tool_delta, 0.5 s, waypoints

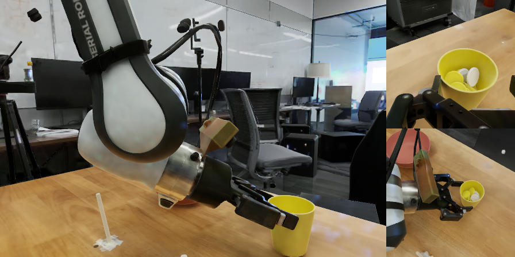R 147 204 418, 90 43 9, 11 -4 -99, 88. Camera 280, 0 14 99, 100 2 0

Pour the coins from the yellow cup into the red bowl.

R493491529501506504500
